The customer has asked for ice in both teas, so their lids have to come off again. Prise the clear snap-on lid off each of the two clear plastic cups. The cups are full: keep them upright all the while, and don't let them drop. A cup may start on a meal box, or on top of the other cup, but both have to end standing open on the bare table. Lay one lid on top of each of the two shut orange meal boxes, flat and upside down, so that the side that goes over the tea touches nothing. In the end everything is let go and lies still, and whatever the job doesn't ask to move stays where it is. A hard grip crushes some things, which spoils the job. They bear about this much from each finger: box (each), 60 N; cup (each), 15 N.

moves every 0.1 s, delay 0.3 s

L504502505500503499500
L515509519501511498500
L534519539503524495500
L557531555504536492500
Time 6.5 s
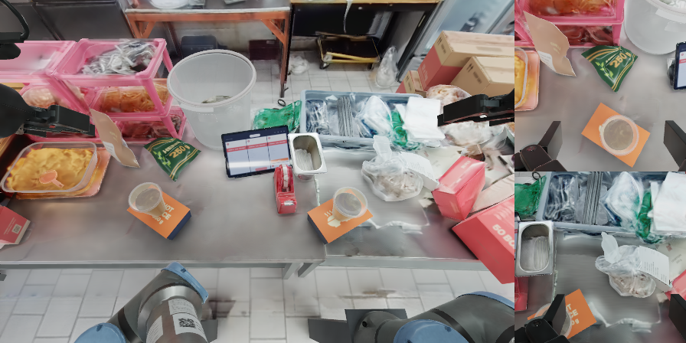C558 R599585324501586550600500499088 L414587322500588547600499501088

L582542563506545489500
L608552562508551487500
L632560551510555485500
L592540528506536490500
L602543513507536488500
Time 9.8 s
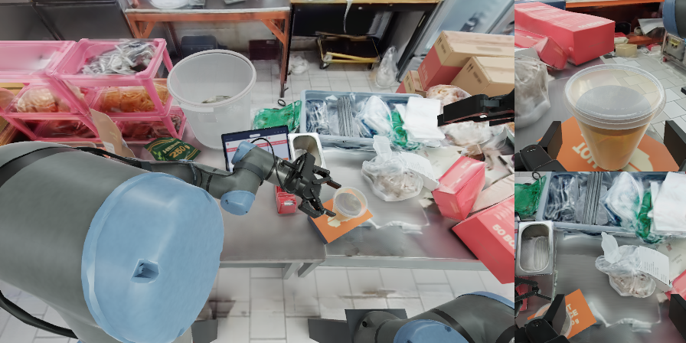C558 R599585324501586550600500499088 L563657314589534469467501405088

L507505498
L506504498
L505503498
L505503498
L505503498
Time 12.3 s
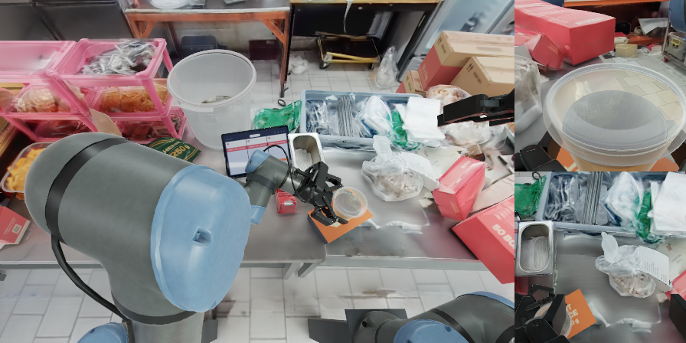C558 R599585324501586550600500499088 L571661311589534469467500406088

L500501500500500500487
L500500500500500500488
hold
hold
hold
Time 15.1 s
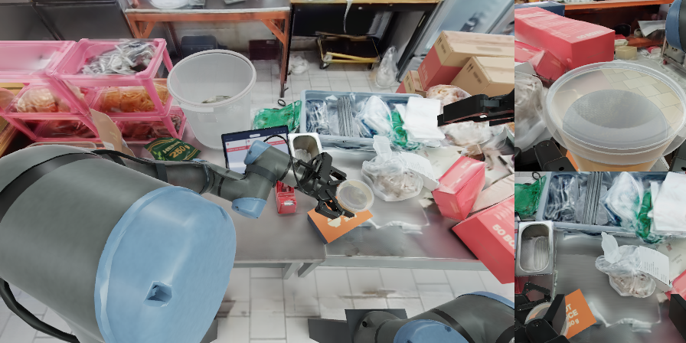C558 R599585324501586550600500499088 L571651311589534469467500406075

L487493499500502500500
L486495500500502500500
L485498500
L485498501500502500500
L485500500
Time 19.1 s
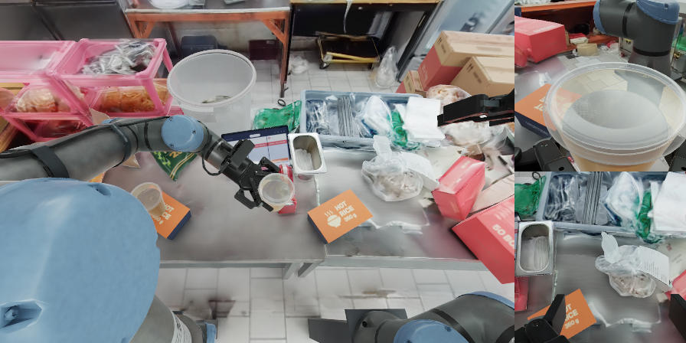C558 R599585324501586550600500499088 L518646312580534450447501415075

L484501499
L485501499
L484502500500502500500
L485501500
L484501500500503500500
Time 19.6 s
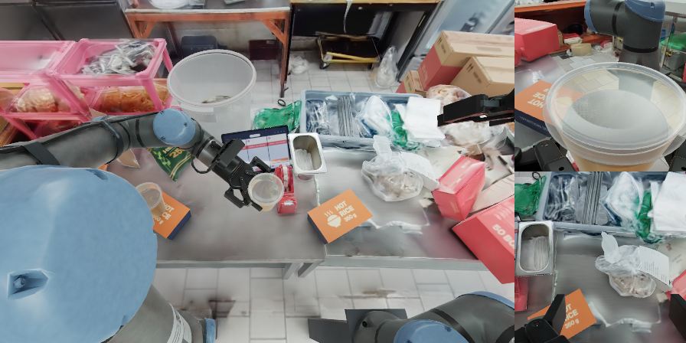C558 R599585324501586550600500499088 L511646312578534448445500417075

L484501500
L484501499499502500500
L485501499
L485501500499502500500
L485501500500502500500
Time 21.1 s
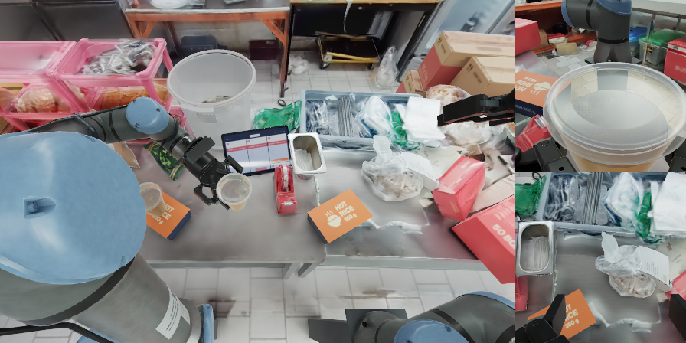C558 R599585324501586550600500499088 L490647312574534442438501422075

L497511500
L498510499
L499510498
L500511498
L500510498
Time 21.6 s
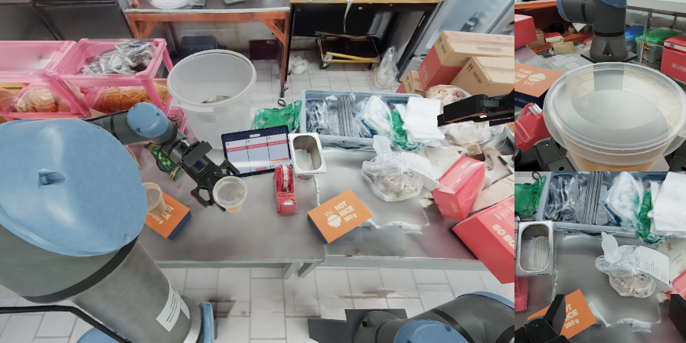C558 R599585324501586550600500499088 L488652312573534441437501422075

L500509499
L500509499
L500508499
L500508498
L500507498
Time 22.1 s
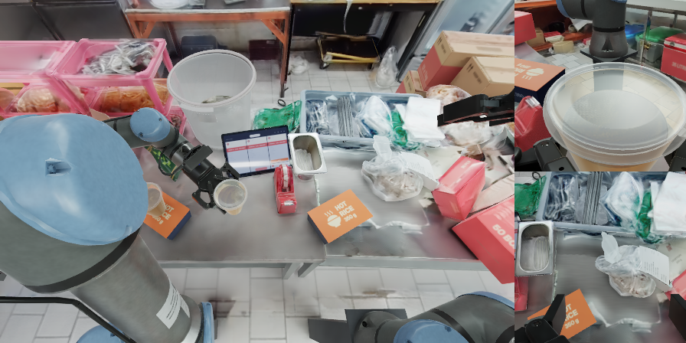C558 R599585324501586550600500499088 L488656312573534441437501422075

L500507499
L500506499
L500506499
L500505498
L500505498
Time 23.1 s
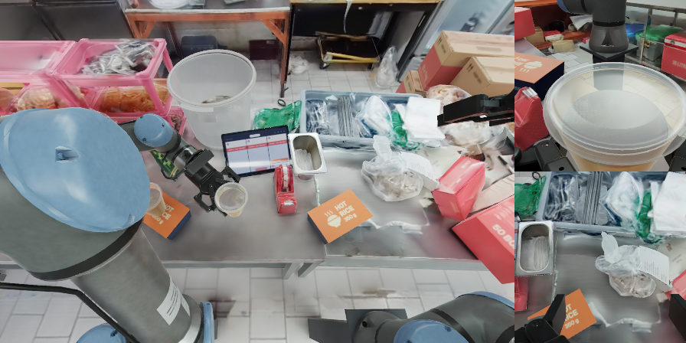C558 R599585324501586550600500499088 L488660312573534441437501422075

L500504498
L500504498
L500504498
L500504499
L500504499
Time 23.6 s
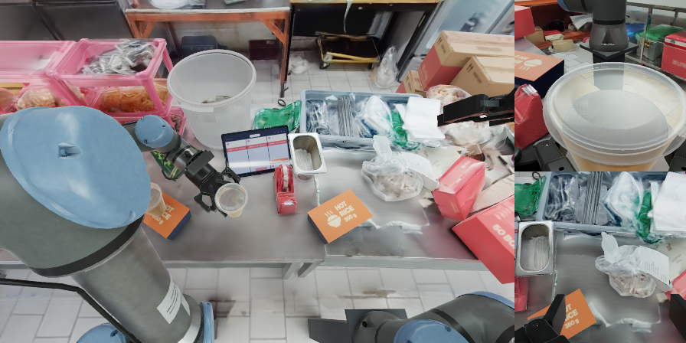C558 R599585324501586550600500499088 L488661312573534441437501422075

L500504499
L500503498
L500502498
L500502498
hold
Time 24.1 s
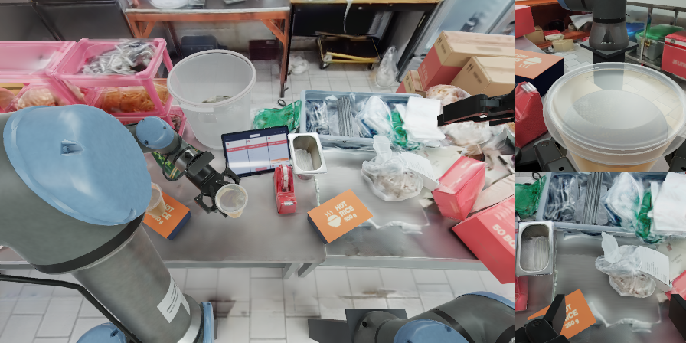C558 R599585324501586550600500499088 L488663312573534441437501422075

hold
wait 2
L500506500
L500511500
L500515500
L500515500
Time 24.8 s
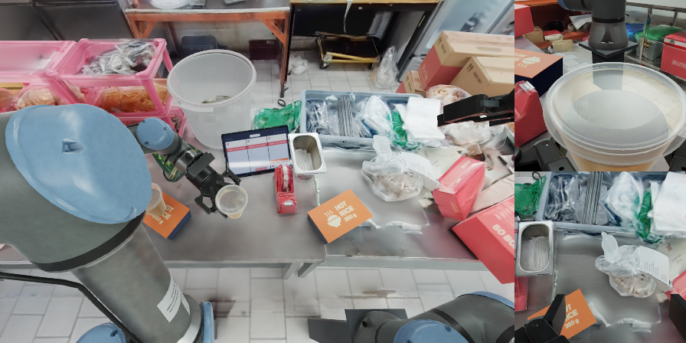C558 R599585324501586550600500499088 L488663312573534440437500423075

L500515500
L500515500
L500510500
L500509500
L500509500
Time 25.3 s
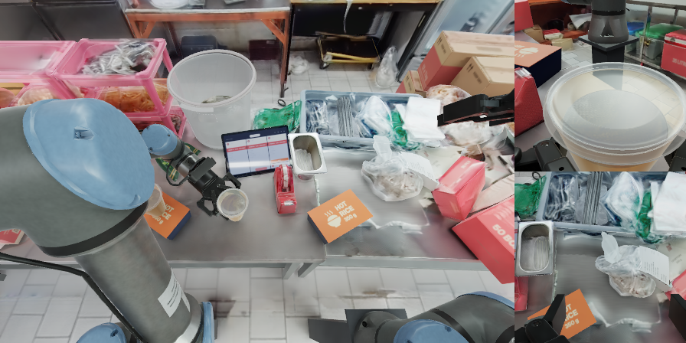C558 R599585324501586550600500499088 L488670312573534440437500423075

L500510500
L500508500
L500506500
L500505500
L500505500
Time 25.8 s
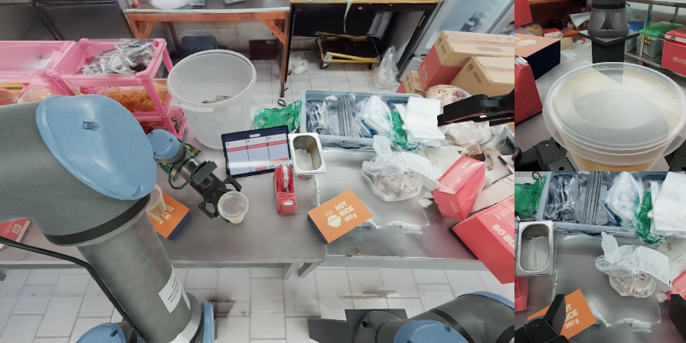C558 R599585324501586550600500499088 L488674312573534440437500423075

L500505500
L500505500
L500505500
L500505500
L500505500
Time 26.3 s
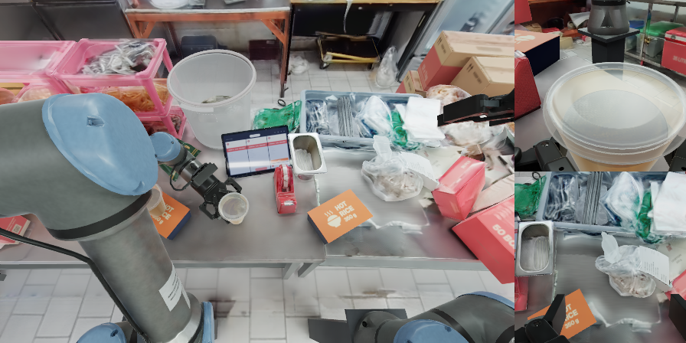C558 R599585324501586550600500499088 L488676312573534440437500423075

L500505500501500501500
L500505500
L500504500
L501503500
L501504500501500501500
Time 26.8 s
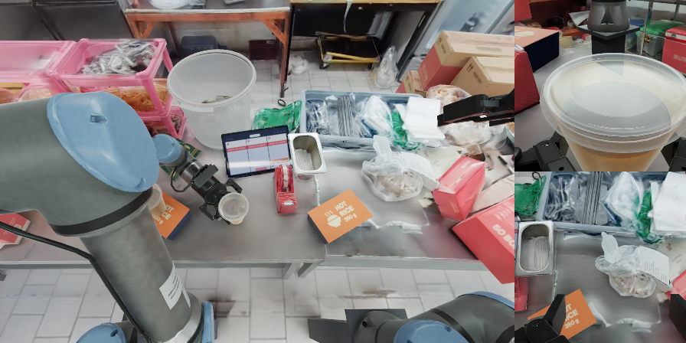C558 R599585324501586550600500499088 L488679312573534441437500423075

L500504500
L500503500
L500502500
L500502500
L500503500
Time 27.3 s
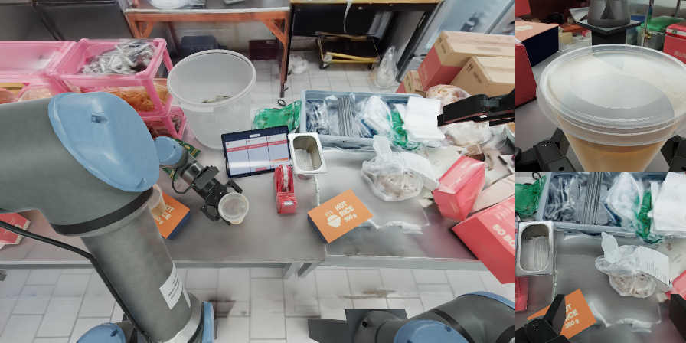C558 R599585324501586550600500499088 L488680312572536441437500423075

L500503500500500501500
L500503500
L500503500
L500503500501500501500
L500503500
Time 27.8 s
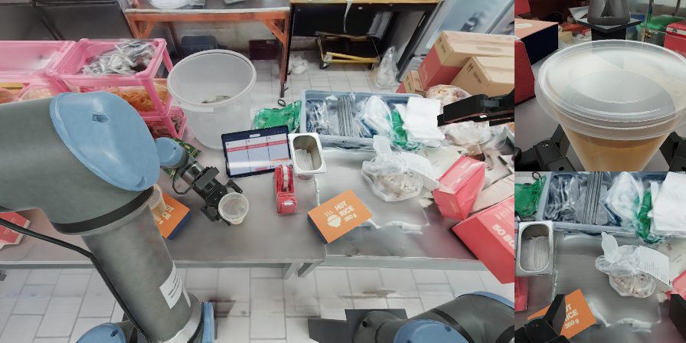C558 R599585324501586550600500499088 L488681312572536441437500422075

hold
hold
hold
hold
hold
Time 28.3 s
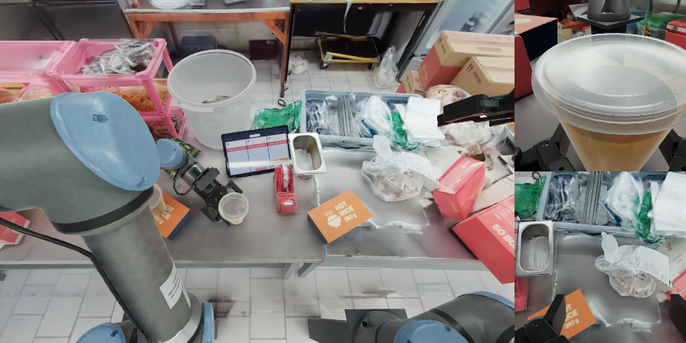C558 R598585324501587550600500499088 L488682312572537441437500422075

R495503503499498500500
R481511510495494501500
R459524520490487503500
R437537527485480504500
R419549529481474506500
R405558528478471508500
R395566522476469511500
R390572514475468512500
R389575505475469514500
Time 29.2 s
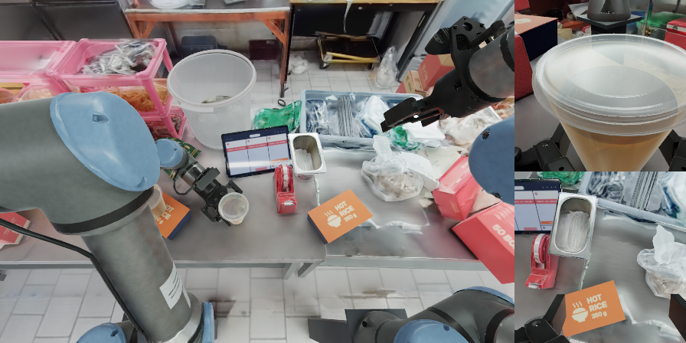C558 R570602335482595525595510529088 L488682312572537441437500422075

R393576497475471515500
R400573489476475516500
R411569484478478515500
R424561481481483514500
R439552482484487512500
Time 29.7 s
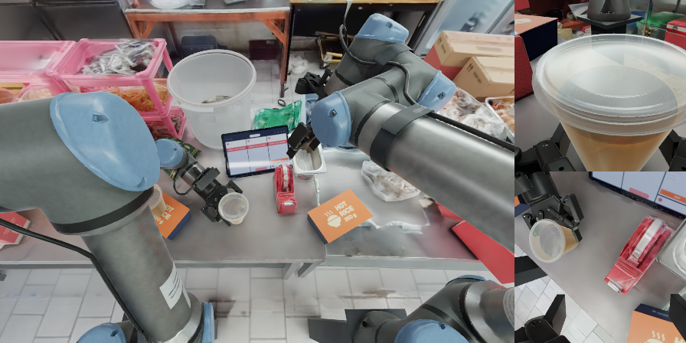C558 R521636336461588474567547557088 L488682312572537441437500422075

R455539484488491510500
R472524490492495506500
R487510495497498503500
R496502499
hold
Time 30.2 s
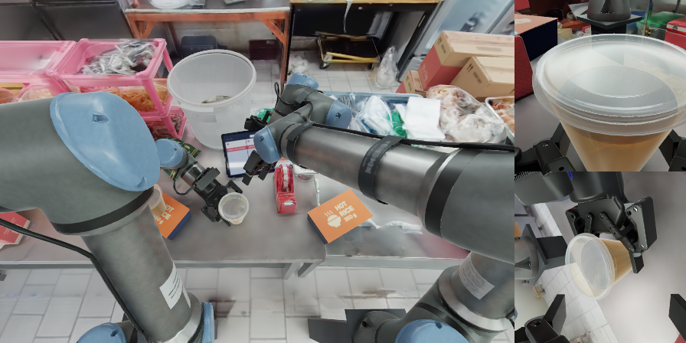C558 R495658328455571446546570555088 L488682312572537441437500422075

hold
hold
R498503498500500500460 L500500500500500500491
R496505496500500500460 L500500500500500500491
R496505496500500500460 L500500500500500500491
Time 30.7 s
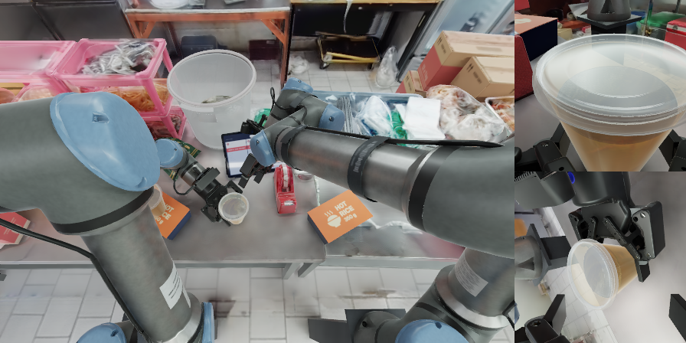C558 R494659328455571446545571554088 L488682312572537441437500422075

R496505496499500500460
R497505496499500500472
R496506495500500500482
R497505497500500500492
R497504497
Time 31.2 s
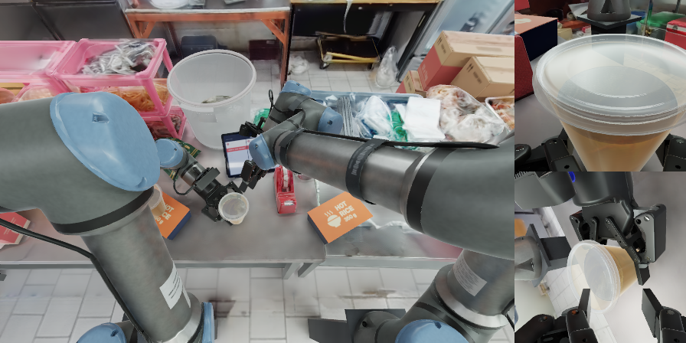C558 R492660327455570445545571554037 L488682312572537441437500422066

R498503498
R497504497
R497504498
R498504497
R499503498
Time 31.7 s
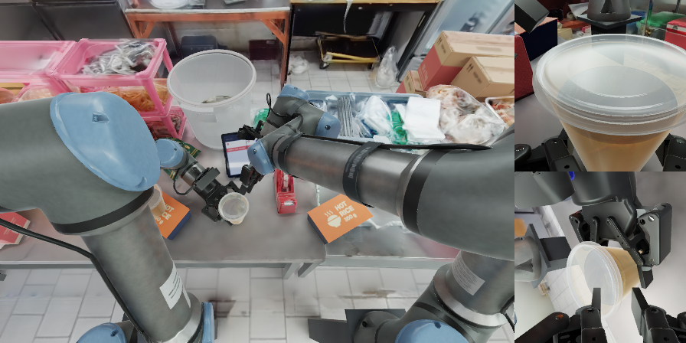C558 R491662325455570446545571554029 L488682312572537441437500422065

R499503498
R498502499
R498503498
R499503498
R499504498
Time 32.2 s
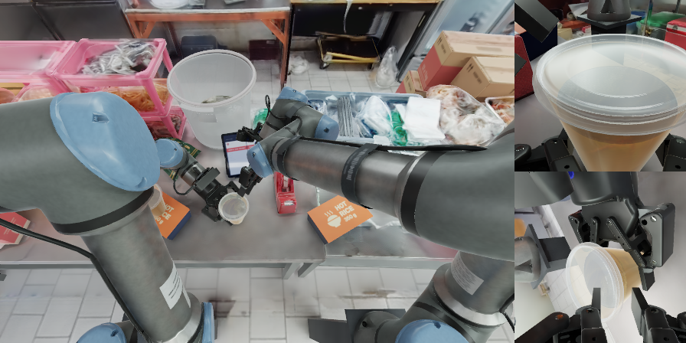C558 R490663324455570446545571554029 L488682312572537441437500422065

R499503499
R498503499
R499503498
R498503498
R499503498
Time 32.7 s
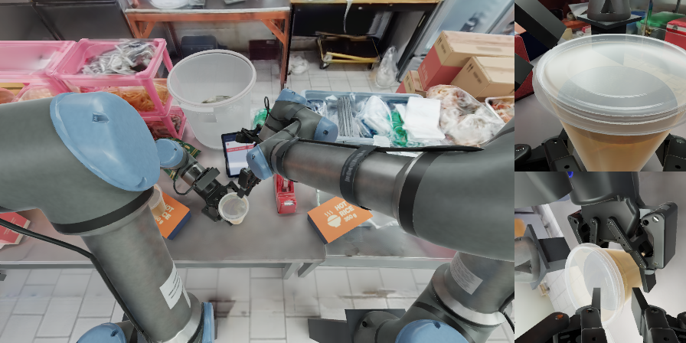C558 R490663324455570445545571554029 L488682312572537441437500422065

R498503499
R499503498
R499503499
R500502499
hold
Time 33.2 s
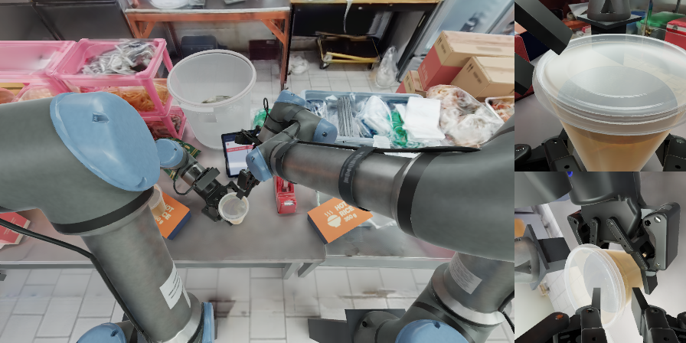C558 R489664323455570446545571554029 L488682312572537441437500422065

hold
hold
R500501500500500500472
R500501500500500500472
R500500500500500500473
R500500500500500499485
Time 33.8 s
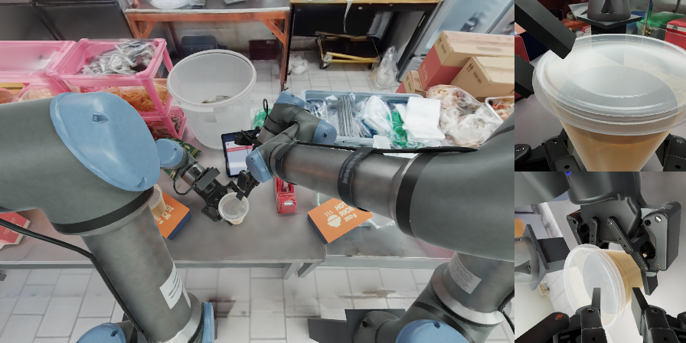C558 R489665323455570445545571554028 L488682312572537441437500422065

R500500500500500499485
R500500500500500500485
hold
hold
hold
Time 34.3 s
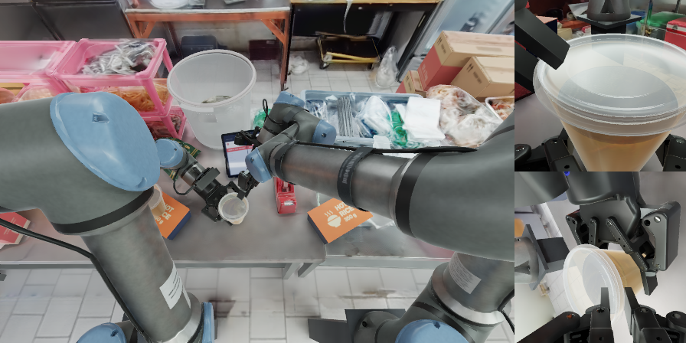C558 R489665323455571445545571554015 L488682312572537441437500423065

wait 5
R500498500502500498490
R500496500505500496490
R500494500507500494490
R500493500507500494490
R500493500506500494490
R500493500506500495490
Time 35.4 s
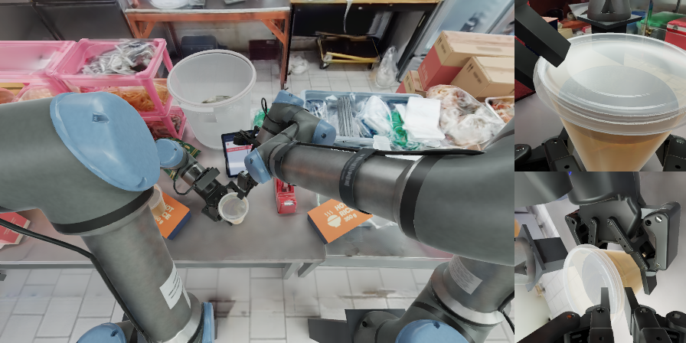C558 R489664323457575449548567557015 L488682312572537441437500422065

R500493500507500495490
R500493500507500495490
R499494499507500495490
R499494499506500495490
R499493499504500497490
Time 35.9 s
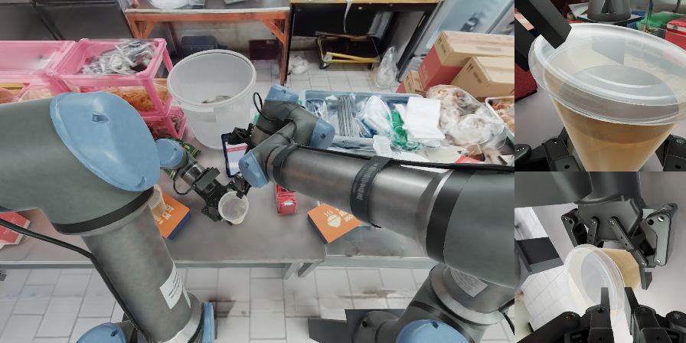C558 R489661323464583457553556564015 L488682312572537441437500422065

R499491499
R498490498
R497490498
R497490498
R497490498
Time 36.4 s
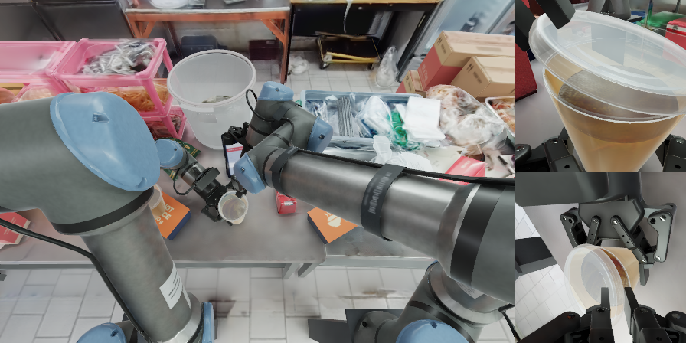C558 R489658322468586461555551567014 L488682312572537441437500422065

R498487498
R498485499
R499482500
R499483501
R499488501
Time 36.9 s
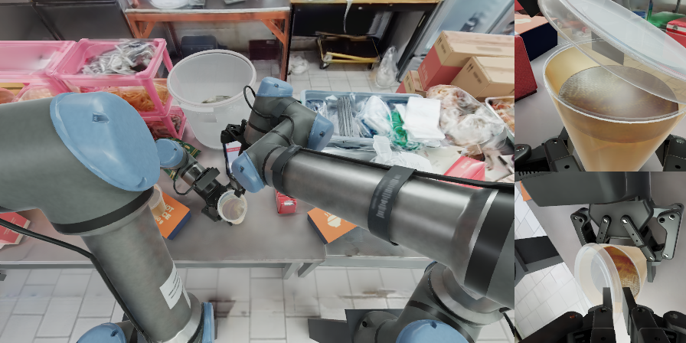C558 R488654321468586461555551567011 L488682312572537441437500422065

R499494501
R500497500
R500497500
hold
hold
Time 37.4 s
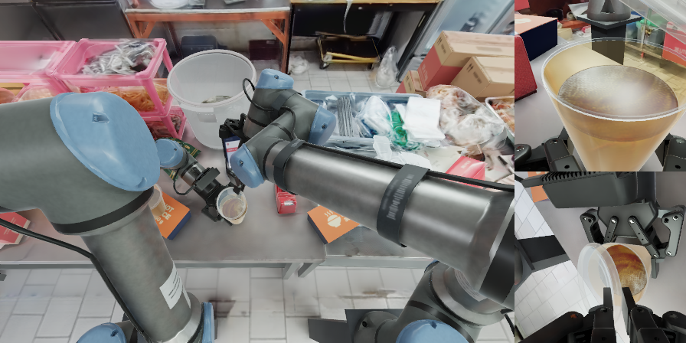C558 R488650321468586461555551567011 L488682312572537441437500423065

hold
R501495502498500502490
R502490503496500503490
R503486504494500505490
R503487503493500505490
R503488504493500506490
